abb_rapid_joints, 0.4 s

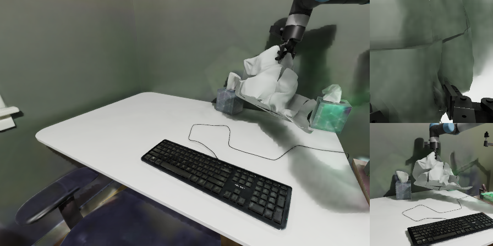R joints -242 -74 88 -96 -80 -42, 419 -412 275, 8 22 -97, -35 -91 -23, 22. Camera 356 456 390, 48 -76 -44, -85 -53 0
MoveAbsJ [-242.0,-73.6,88.0,-95.6,-80.0,-41.8], vmax, fine, tool0;
g_MoveTo 21.8;

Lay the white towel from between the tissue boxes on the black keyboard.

MoveAbsJ [-240.4,-75.6,90.5,-96.6,-79.8,-40.2], vmax, fine, tool0;
g_MoveTo 0.4;
